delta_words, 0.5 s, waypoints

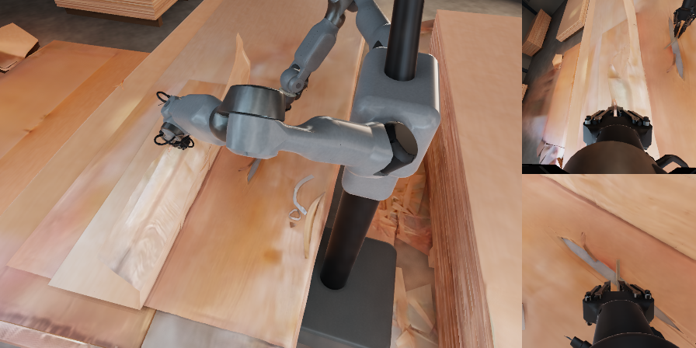R 25 1068 1156, -32 94 -12, -37 0 93, 20. L -291 787 832, -33 79 52, 84 50 -22, 9. Camera 1106, 0 75 67, 100 0 0

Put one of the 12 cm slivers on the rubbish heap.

R left 10 down 8 away 14 tipaway 0 open 1 L right 1 tipaway 0 close 9
